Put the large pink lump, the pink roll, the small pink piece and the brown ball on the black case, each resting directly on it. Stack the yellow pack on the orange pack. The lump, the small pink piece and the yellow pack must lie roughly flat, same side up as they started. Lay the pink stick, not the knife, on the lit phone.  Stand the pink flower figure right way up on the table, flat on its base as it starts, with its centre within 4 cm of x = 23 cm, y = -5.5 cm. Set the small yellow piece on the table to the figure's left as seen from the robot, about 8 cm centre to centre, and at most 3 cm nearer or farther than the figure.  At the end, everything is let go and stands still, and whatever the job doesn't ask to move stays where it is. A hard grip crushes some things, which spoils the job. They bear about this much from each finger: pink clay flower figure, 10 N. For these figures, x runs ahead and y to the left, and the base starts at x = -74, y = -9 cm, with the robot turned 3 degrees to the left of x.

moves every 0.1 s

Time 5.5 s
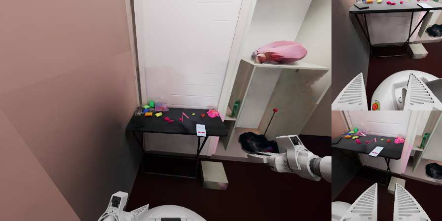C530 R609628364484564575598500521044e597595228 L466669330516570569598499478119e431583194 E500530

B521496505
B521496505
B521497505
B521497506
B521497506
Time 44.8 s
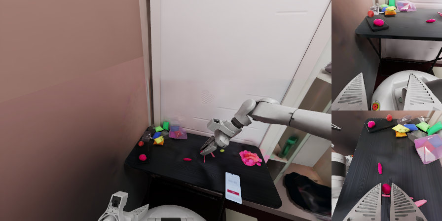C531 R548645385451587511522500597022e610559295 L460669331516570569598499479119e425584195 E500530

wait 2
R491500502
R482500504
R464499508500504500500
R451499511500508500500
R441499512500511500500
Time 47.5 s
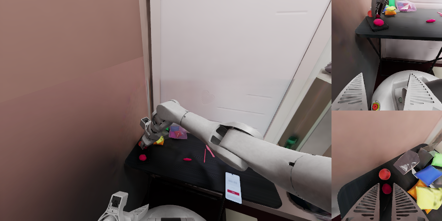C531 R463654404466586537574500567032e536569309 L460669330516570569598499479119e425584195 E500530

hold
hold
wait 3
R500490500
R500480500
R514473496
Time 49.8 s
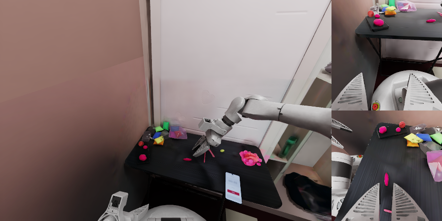C531 R536644382450586504508500600032e608556301 L460669331516570569598499479119e425584195 E500530

hold
hold
R496507501
R491514501
R483524501
R479531502
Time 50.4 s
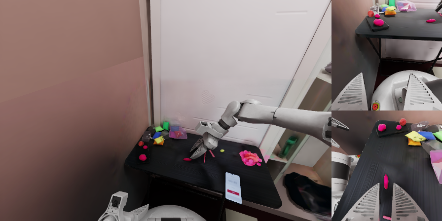C531 R532650383450587504508500600032e605558302 L460669331516570569598499479119e425584195 E500530

R482526500
R486517500
R492509501500500500495
R495506500500500500495
R497503501500500500495
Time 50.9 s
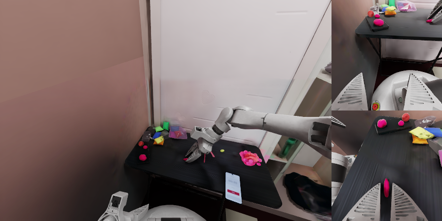C531 R528657382450587504508501600026e601562303 L460669331516570569598499479119e425584195 E500530

R498502501500500500495
R499501501500500500495
R499501500500500500495
R499500500500500500495
R499500500500500500495
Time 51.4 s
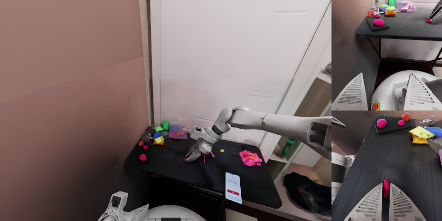C531 R527658383450587504508501600015e600562303 L460669331516570569598499479119e425584195 E500530

R500500500500500500495
R500500500500500500495
R500500500500500500495
R500500500500500500495
R500500500500500500495
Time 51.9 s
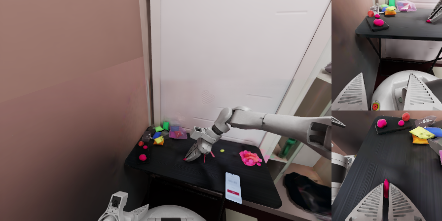C531 R527658383450587503508501600012e600562303 L460669331516570569598499479119e425584195 E500530

R500494500500500500508
R500488500
R501477501
R501468502
R500470504
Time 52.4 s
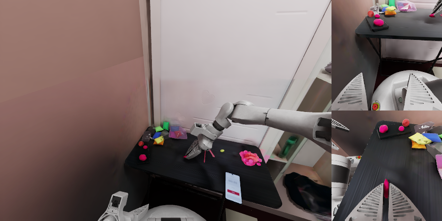C531 R527650382450587503507501600012e602559304 L460669331516570569598499479119e425584195 E500530

R501477504
R500486502
R500492502
R500495502
R500496502
R499496502
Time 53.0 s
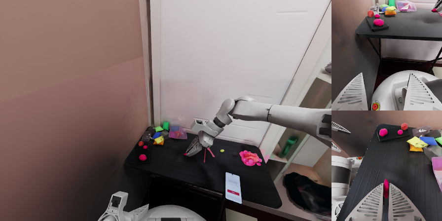C531 R527646382450587503508501600012e604557304 L460669331516570569598499479119e425584195 E500530

R499496502
R500497501
R500498501
hold
hold
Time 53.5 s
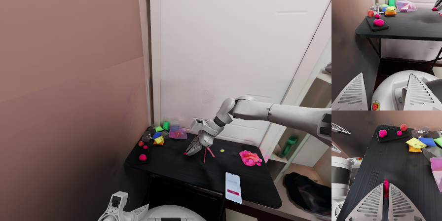C531 R527645383450587503508501600012e603557304 L460669331516570569598499479119e425584195 E500530

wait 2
R491500502
R483500503
R465499507501505500500
R453499510501509500500
R443501507500511500500
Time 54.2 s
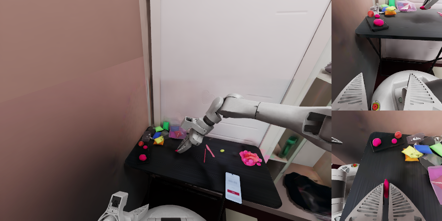C531 R512644387451586509518500598012e596559308 L460669331516570569598499479119e425584195 E500530

R439502507499514500500
R437503506499515500500
R437504505499515500500
R438505504499515499500e437524505
R436506503499515499500e429522501
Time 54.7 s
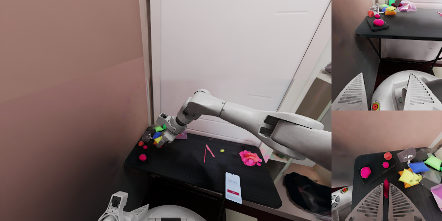C531 R482642395456586525546499589012e571566314 L460669330516570569598499479119e425584195 E500530

R436512500498511500500
R437513500498507501500
R454517502499504500500
R468523502
R485520502
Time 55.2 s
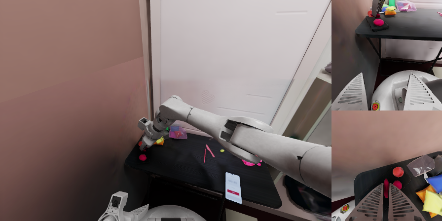C531 R460651396458587527555501583012e546569313 L460669330516570569598499479119e425584195 E500530

R494513501
R499509501
R500507499
R500504499501499500514
R500503500501499500509
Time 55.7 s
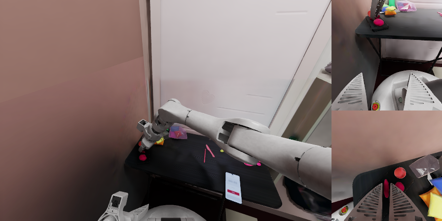C531 R459653396458586527555501584019e544569312 L460669330516570569598499479119e425584195 E500530

R501503500
R501503500
R501503500
hold
hold
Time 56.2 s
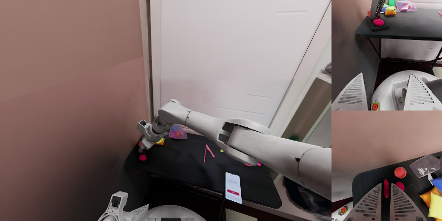C531 R459654396458586527555500584021e545569312 L460669330516570569598499479119e425584195 E500530

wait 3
R500491500
R501481500
R512474500498501499491
R523471500498501497491
R536478500497500495500
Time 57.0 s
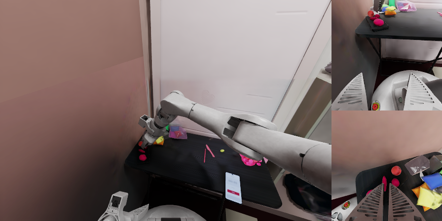C531 R465645395461588525554500584011e549567315 L460669330516570569598499479119e425584195 E500530

R544487500497500495500
R549494500496501494500
R549499497495500494500e528484510
R548499498495504494500e523486508
R550494505497510494500
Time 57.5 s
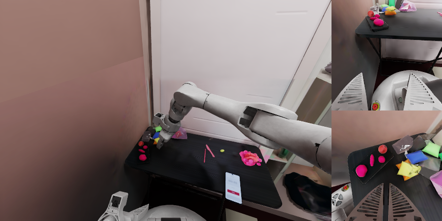C531 R489644395471594520558500582011e560561319 L460669330516570569598499479119e425584195 E500530

R548497500495515493500
R547502494493519493500
R553498503495523493500
R555497504495527494500
R556499501494529494500
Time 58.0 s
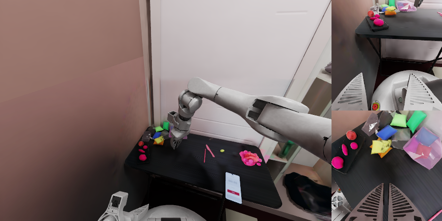C531 R511644394487597518583500556011e566557320 L460669331516570569598499479119e425584195 E500530

R555501497492531495500
R557505494491532497500e524496498
R557505496492533498500e544479502
R560496505496533498500
R555486514500531499500
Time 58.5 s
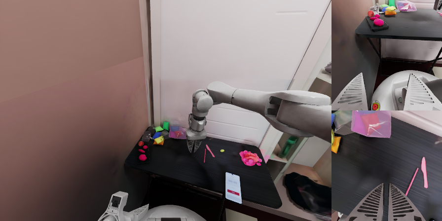C531 R537648390499600508600501506011e579552319 L460669331516570569598499479119e425584195 E500530

R548490509501526499500
R547491509502524500500
R535493506502520501500
R526495504501517500500
R510495503501509500500e508486499
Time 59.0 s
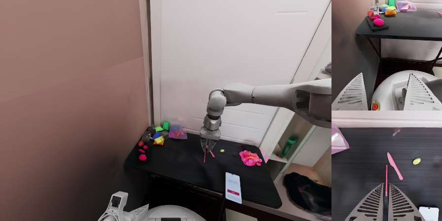C531 R556647390503600508595499470011e594544316 L460669331516570569598499479119e425584195 E500530

R502493505501503500500
R496494504
R497496502
R497497501
R498497501
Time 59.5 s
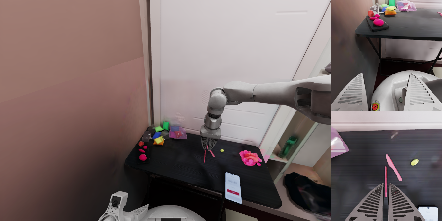C531 R556646391503600508595500469011e594542316 L460669331516570569598499479119e425584195 E500530

R498498501
hold
hold
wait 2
R500506501
R501513502
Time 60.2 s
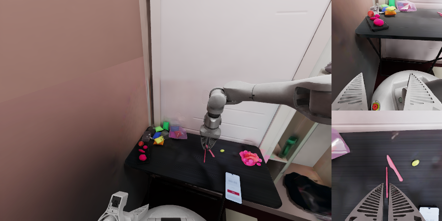C531 R555647392503600509595500468011e593542317 L460669331516570569598499479119e425584195 E500530

R502523502
R502529501e491508503
R501524500e492505502
R499513503
R499509501
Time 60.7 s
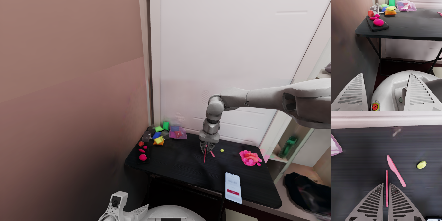C531 R556656394502600509595500468011e589545318 L460669331516570569598499479119e425584195 E500530

R501509498
R501507498
R501506499
R501505499
R501505498
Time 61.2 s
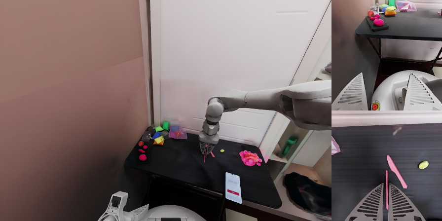C531 R556658394502600508595500468011e588546318 L460669331516570569598499479119e425584195 E500530

R501504498500500500495e501496500
R501503499500500500495e502496500
R499498503501500500495
hold
hold
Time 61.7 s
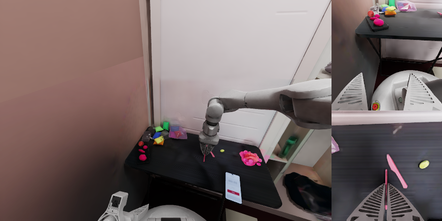C531 R556658394502600508595500468002e589545318 L460669331516570569598499479119e425584195 E500530

hold
hold
R501496499500500500507
R500491500
R500480501
R500471501
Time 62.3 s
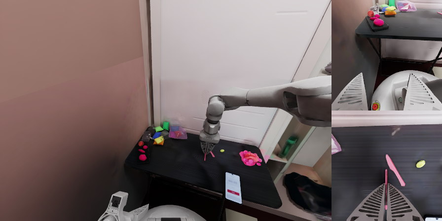C531 R556654393503600508595500469002e590543318 L460669331516570569598499479119e425584195 E500530

R500471502
R499475503
R498486502
R498494502
R499497501
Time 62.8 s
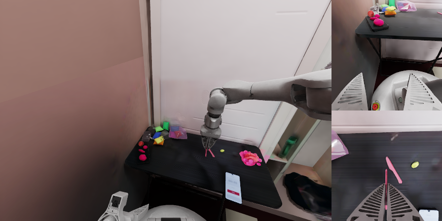C531 R556647393503600508595500469002e592539318 L460669331516570569598499479119e425584195 E500530

R499497501
R498498500
R498498500
R499498501
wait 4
R504500490500499500500
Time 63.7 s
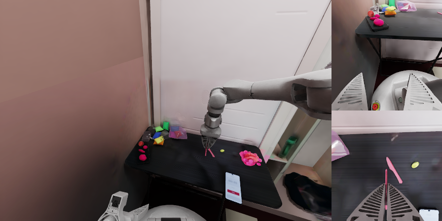C531 R556646393502600508595501469002e594538317 L460669331516570569598499479119e425584195 E500530

R508500480
R519501463500494499500
R526501450500490499500
R527500442500488501500
R528499439500487501500e544484454
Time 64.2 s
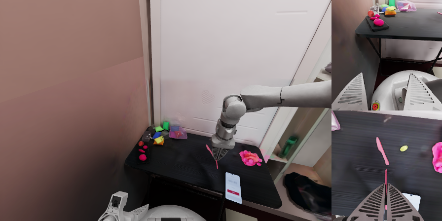C531 R566647370502600508599500484002e612535303 L460669331516570569598499479119e425584195 E500530

R528501437500487500500e539487451
R524498442501488501500
R518510453500493501500
R514521463
R507523479
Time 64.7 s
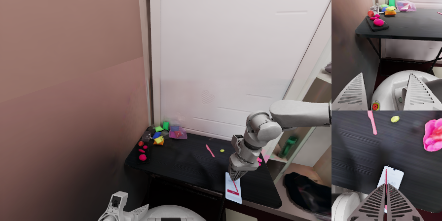C531 R576651347500600509600500498002e625533284 L460669331516570569598499479119e425584195 E500530

R502521490
R501514496e499494504
R501509496e499491505
R499498508502499500514
R500500504501500500509
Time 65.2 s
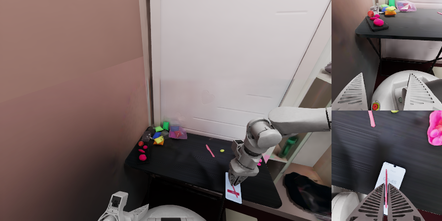C531 R576656346500600509600500498009e624533284 L460669331516570569598499479119e425584195 E500530

R501502500
R501502499
R501502498
R501502498
hold
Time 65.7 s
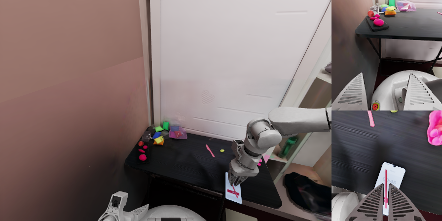C531 R577656346500600509600500497011e625532284 L460669331516570569598499479119e425584195 E500530

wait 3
R500491500
R500482500
R505471504500499500540
R511464510501499500540
R525470524503495498540
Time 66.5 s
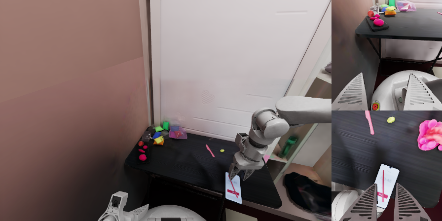C531 R581646348501600509600499499053e626530282 L460669331516570569598499479119e425584195 E500530

R536479532504490497540e499484505
R544489536505487495540e498486508
R547491542506485494533
R546495539505485494518
R546498536505486494507
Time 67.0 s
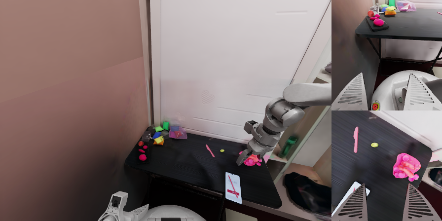C531 R604641368507598521596488524107e624526285 L460669331516570569598499479119e425584195 E500530

R543500532504488495500
R539501529503490497500
R528500521501494498500
R518501514
R508501507
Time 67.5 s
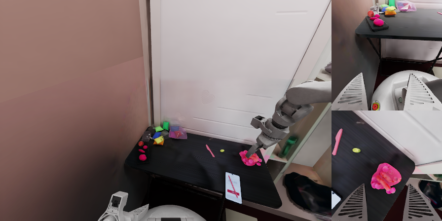C531 R619641380508596525592483535108e623526288 L460669331516570569598499479119e425584195 E500530

R502501501
hold
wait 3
R499508501
R499516503
R498525506
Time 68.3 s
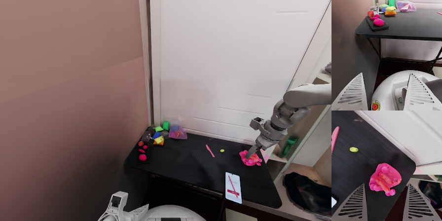C531 R620646381509596525592483535108e622527290 L460669331516570569598499479119e425584195 E500530

R496531508501499500500
R495525507
R496516505
R497508505500500501495
R497504503500500501495
